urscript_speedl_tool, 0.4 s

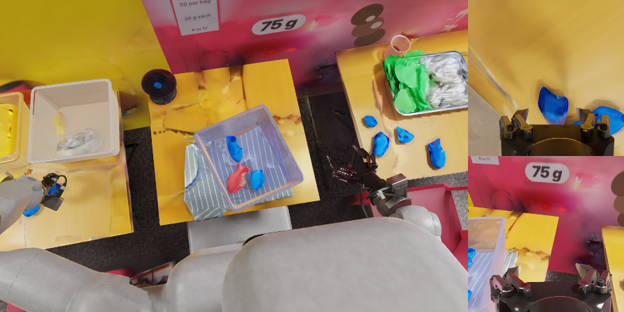R 329 867 219, -31 59 75, 92 -1 39, 88. L -697 1107 136, -32 93 16, -43 1 -90, 77. Camera 1129, 0 97 23, 100 0 0

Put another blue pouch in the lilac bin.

speedl(in_tool([0.000, 0.000, 0.000, 0.00, 0.00, 0.00]), a=5) # right
rq_move(0) # right
speedl(in_tool([0.006, 0.001, 0.031, 0.00, 0.00, 0.00]), a=5) # left
rq_move(31) # left
